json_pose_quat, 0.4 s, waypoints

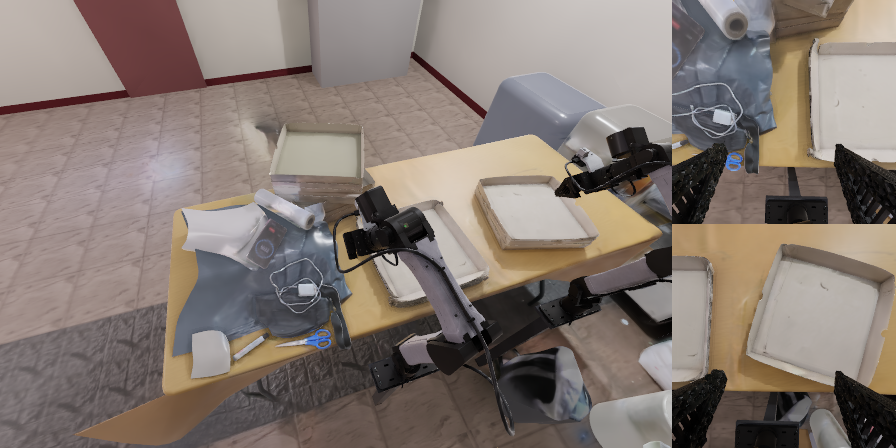R 277 -352 306, 45 0 -89, 1 -100 1, 94. L 272 360 319, 50 2 -87, 0 -100 -2, 94. Camera -122 567 950, 60 -18 -78, -30 -95 0
{"right": {"position": [0.277, -0.352, 0.306], "rotation": [0.001, 0.973, 0.006, 0.231], "gripper": 0.094}, "left": {"position": [0.272, 0.360, 0.319], "rotation": [0.008, -0.966, 0.001, -0.258], "gripper": 0.094}}

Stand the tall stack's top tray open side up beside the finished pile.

{"left": {"position": [0.310, 0.344, 0.322], "rotation": [-0.002, -0.954, 0.031, -0.298], "gripper": 0.064}}
